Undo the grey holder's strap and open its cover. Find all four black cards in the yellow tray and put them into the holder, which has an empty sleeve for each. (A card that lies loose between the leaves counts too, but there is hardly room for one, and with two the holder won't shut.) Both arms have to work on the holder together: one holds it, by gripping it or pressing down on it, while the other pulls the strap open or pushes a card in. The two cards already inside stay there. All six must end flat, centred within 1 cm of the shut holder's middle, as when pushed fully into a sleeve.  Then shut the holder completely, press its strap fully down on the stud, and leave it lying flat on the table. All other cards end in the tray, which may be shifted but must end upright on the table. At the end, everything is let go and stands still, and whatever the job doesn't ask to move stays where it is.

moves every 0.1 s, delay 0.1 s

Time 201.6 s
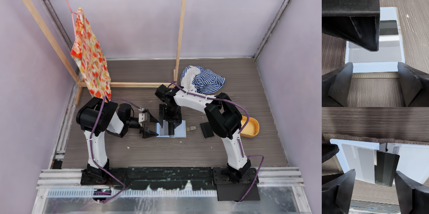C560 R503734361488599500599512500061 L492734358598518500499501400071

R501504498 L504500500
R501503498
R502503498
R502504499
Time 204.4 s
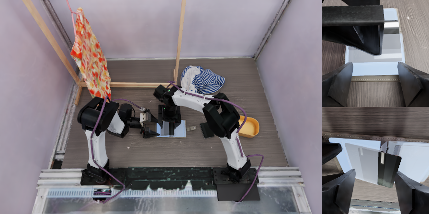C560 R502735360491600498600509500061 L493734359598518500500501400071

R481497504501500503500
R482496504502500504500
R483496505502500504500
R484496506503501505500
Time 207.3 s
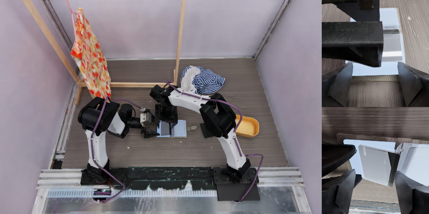C560 R498734360491600499600509500061 L494734359598518501500502400071

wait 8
L495500500
L491499500
L487498500
L483498499
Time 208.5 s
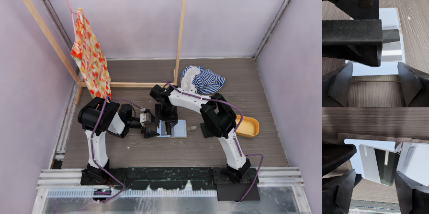C560 R498734361490600499600510500061 L494734359598518500500502400071

R498503499 L481498498
R499506497 L481498498
R502509496498501496500 L486498498
R505513495498500494500 L490498498
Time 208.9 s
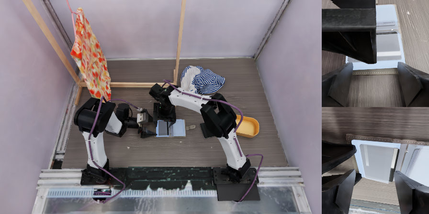C560 R495733362485599501599515501061 L490734359598519501500503400071

R510514492497501492500 L493498498
R513516491496501491500 L494498498
R515516490495501491500 L495498499
R516517490495501490500 L495498499
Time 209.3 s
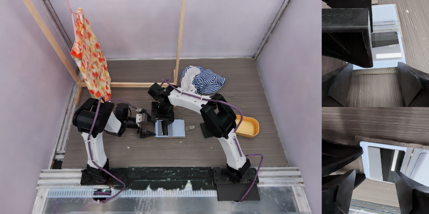C560 R492732363481598503598519502061 L489734359598519500499504400071

R516517490495501490500 L496498499
R517517490495501490500 L497498499
R519516490495501490500 L499498499
R521516490495501491500 L499498499
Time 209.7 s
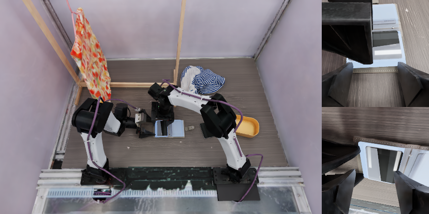C560 R493732363482598503598518501061 L487734358598519500500502400071

R522514492496501492500 L500498499
R523513494497501493500 L500498500
R522512494497500493500 L501498500
R518509495498500494500 L501498500
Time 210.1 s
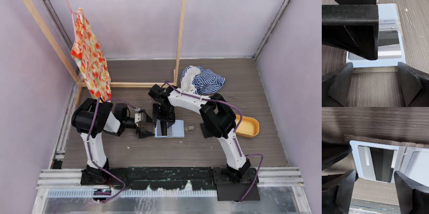C560 R494734361484599500599516501061 L487734358598519500500501400071

R516502497499500495500 L501498500
R517497498499500495500 L501498500
R517497498499500495500 L501498500
R517493498499500495500 L501498500
R516490499500500496500 L501498500
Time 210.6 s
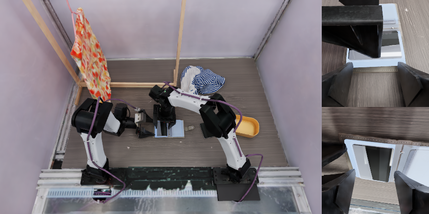C560 R495735360486599499599514501061 L487734358598519500500501400071

R515488500500500496500 L501498500
R514485501 L500498500
R513483502
R513481504
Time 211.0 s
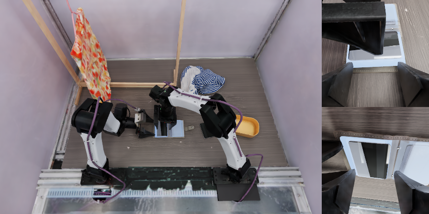C560 R497734359487599497599513500061 L487734358598519500500502400071

R512482504
R511485504
R510488504
R510490504
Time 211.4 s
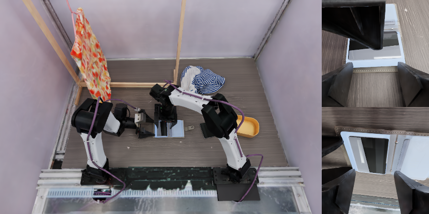C560 R497732359487599497599513500061 L487734358598519500500501400071

R510491504
R510492504
R509492504
R506494503 L501498501
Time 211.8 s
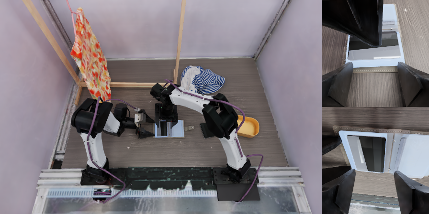C560 R498730360488599498599512500061 L487734358598519500500501400071

R503497501 L501499501
L501499501
L500499502
R499502499 L500499502
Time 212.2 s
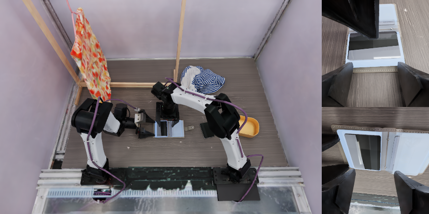C560 R500729360489599499599511500061 L487734358598519500500501400071

L500499502
L501499501
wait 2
L500499502
L500499502
L500499502
R514501498500499499500 L501499502
R529501498500497497500
R543502497500496496500
R551500500501495495500
R552499501502494495500
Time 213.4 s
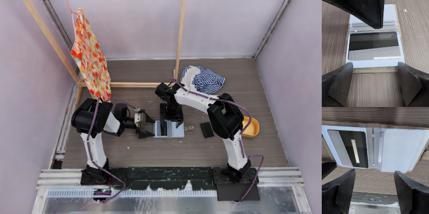C560 R505729359491600497600509502061 L487734358598519500500502400071

R550500501503493495500
R550502499502492495500
R550503499502492495500
R540504500502493496500
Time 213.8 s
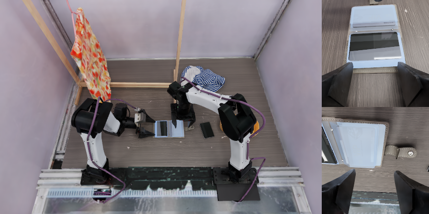C560 R522728359496600498600504507061 L487734358598519500500502400071

R540504500502493496500
R541504500502492496500
R545505499501492495500
R540504500501494495500
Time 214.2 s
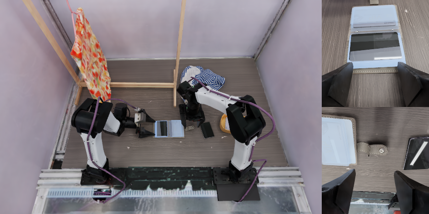C560 R534728358500600498599500512061 L487734358598519500500502400071

R535506500502494496500
R529508499501494496500
R527509497501495497500
R524508499501496497500
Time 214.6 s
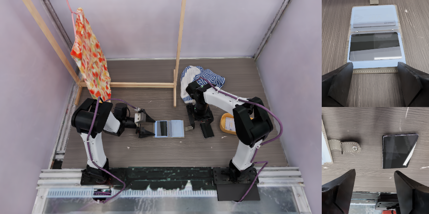C560 R543728358503600499599497517061 L487734358598519500500502400071

R520507500501497497500
R515506500501497498500
R513507500501497498500
R512509498
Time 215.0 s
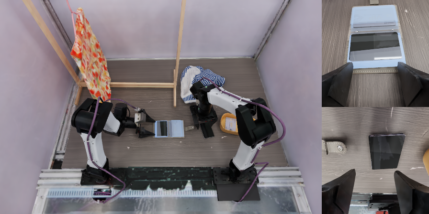C560 R548729358505600500598495519061 L487734358598519500500502400071

R512510498
R512511499
R511510500
R508508500
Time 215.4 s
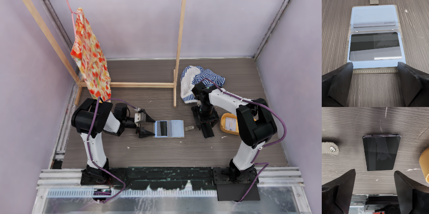C560 R550730358505600500598495521061 L487734358598519500500502400071

R506506499
R504505499
R504505498
R504505498
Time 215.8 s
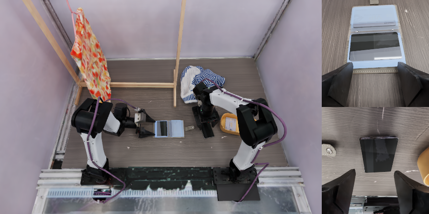C560 R551731358505600500598495521061 L487734358598519500500502400071

R504504498
R503502499
hold
hold
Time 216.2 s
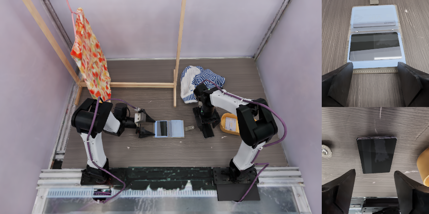C560 R552732358506600500598494521061 L487734358598519500500502400071

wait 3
R502502500500500499500
R503503501500501498500
R503507501
R502510501
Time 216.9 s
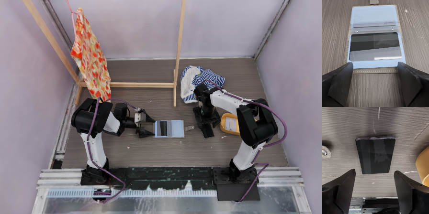C560 R553732358506600501598494521061 L487734358598519500500502400071

R501513500
R500511500
R500512501
R500514500
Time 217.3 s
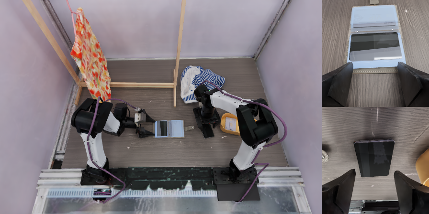C560 R553733358507600502598493521061 L487734358598519500500502400071

R500516499
R501518498497500499500
R500515499497500499500
R500512499
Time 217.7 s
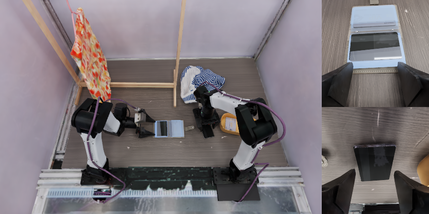C560 R553736359506600503598493521061 L487734358598519500500502400071

R500509499
R500508498
R501507498
R501507497497500499500
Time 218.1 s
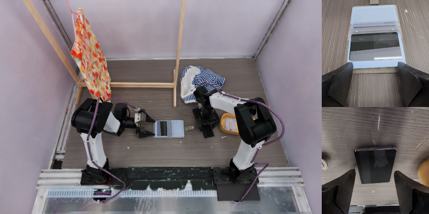C560 R553736359506600503598493520061 L487734358598519500500502400071

R501507497
R500504499
hold
hold
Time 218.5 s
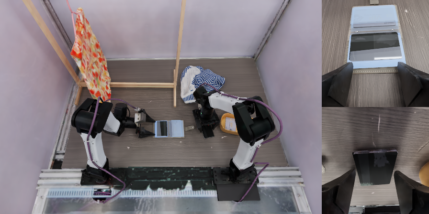C560 R553738358507600501598493521061 L487734358598519500500502400071

hold
R500501500500500500484
R500501500500500500484
R500501500500500500487
R500500500500500500493
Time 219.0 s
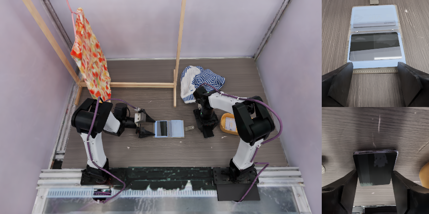C560 R553738358507600501598493521053 L487734358598519500500502400071

R500500500500500500493
R500500500500500500493
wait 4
R499493500
R499486500
R490479501500501500490
R482471503500502501490
R467470505501504501490
R456473503501505502490
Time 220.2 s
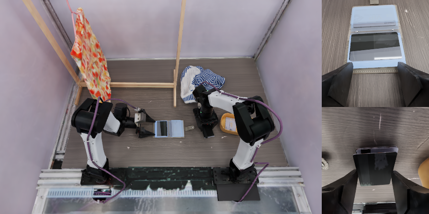C560 R551735360507600501598493521053 L487734358598519500500502400071

R457480497499506501490
R457487494497508501490
R457489494497509501490
R452489496498510501490
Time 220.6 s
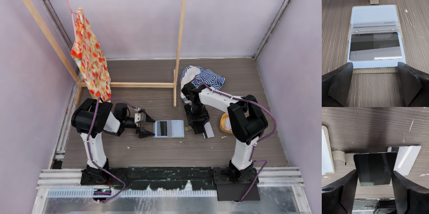C560 R539731361507600502598493519053 L487734358598519500500502400071

R460489496499508502490
R459489496498509502490
R459488495498509502490
R451488496498510502490
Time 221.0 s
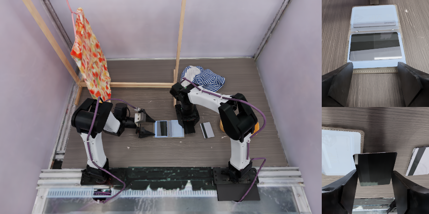C560 R527730361507600502599493515053 L487734358598519500500502400071

R459489495498508502490
R459490492497508502490
R462490492497508502490
R461490494497508502490
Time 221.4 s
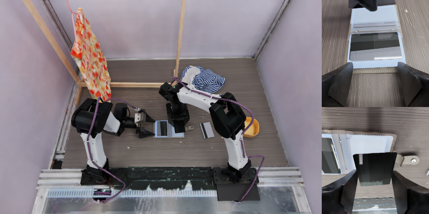C560 R515730362506600502599494510053 L487734358598519500500502400071

R467491494498507501490
R472493491497506501490
R478495491497506500490
R481496492497505500490
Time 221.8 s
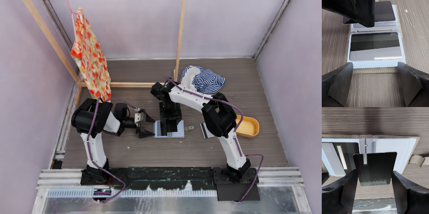C560 R506730363506600502600494506053 L487734358598519500500502400071

R482496493498505500490
R483495492498504500490
R486496493498503500490
R489497494498503500490
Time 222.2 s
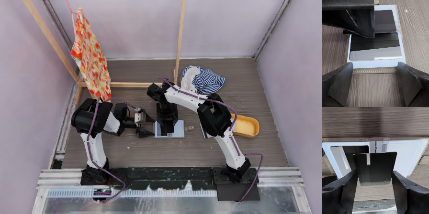C560 R503732362507600501600493504053 L487734358598519500500502400071

R491499494498503499490
R492499493
R492496494
R493493494
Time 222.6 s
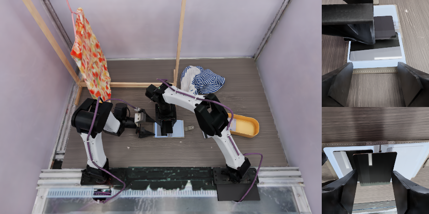C560 R501734362508600500600492503053 L487734358598519500500502400071

R494491495
R494491495
R494491495
R495491495
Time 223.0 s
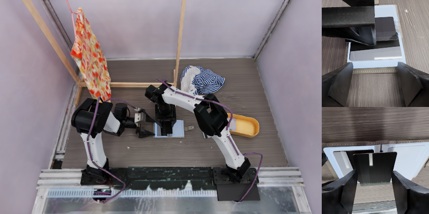C560 R501734362508600500600492502053 L487734358598519500500502400071

R496494496
R499496497
R500497499
R500498500
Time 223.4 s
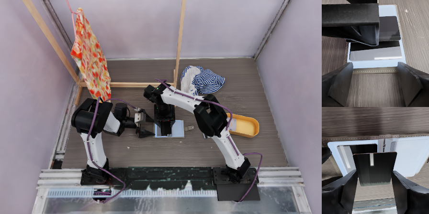C560 R500732361509600499600492501053 L487734358598519500500502400071

R500498501
R499498501
R499498501
R500499502
R500499502
R500499502
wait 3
R500501501501499501490
R500503500501498501490
R500505500
R501507500
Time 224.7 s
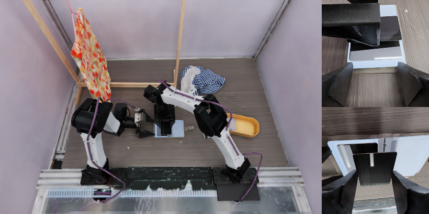C560 R499732361508600499600492501053 L487734358598519500500502400071

R503507499
R503506498
R503505498
R503504498
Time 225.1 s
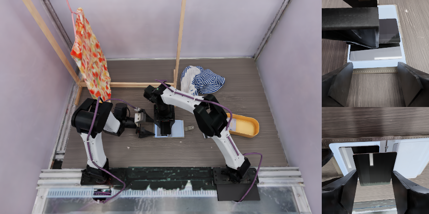C560 R499733361507600499600493501053 L487734358598519500500502400071

R504504498
R504504498
R503503498
hold
